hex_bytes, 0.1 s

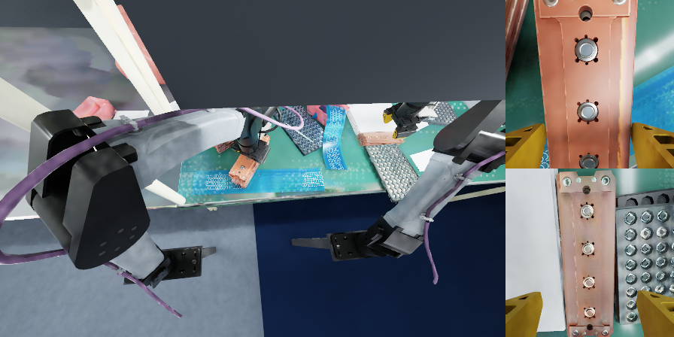R 597 467 416, 25 97 0, 6 -1 -100, 68. L 17 458 277, 12 96 23, 88 0 -47, 62. Camera 557, 4 90 43, 100 -5 0

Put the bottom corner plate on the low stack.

800800800800800800414800800800800800800B3B
